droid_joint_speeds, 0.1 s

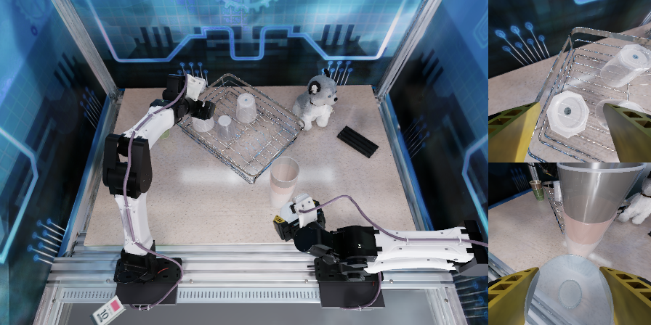R joints 86 36 23 -34 47 36, 137 -126 150, 76 42 -50, 49 -87 1, 80. L joints -11 119 93 -17 9 8, 555 171 146, 68 -29 -67, -40 -92 -1, 83. Camera -173 3 961, 51 1 -86, 0 -100 -1

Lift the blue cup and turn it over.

[0.17, -0.02, 0.32, -0.35, 0.15, 0.36, 0.26, 0.01, 0.00, 0.06, -0.12, 0.04, 0.01, 0.10]
